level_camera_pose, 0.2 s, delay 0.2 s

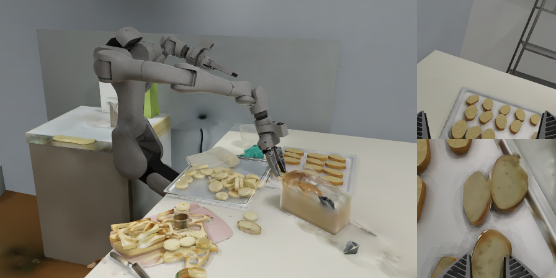R 300 771 1707, 33 92 -21, -67 7 -74, 34. L 115 434 2079, 88 34 -33, -23 -30 -93, 119. Camera 803, 0 34 94, 100 0 0
R575693677533592479433507426034 L529609770588534467477470407119

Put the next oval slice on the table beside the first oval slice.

R569673669535592481440506421034
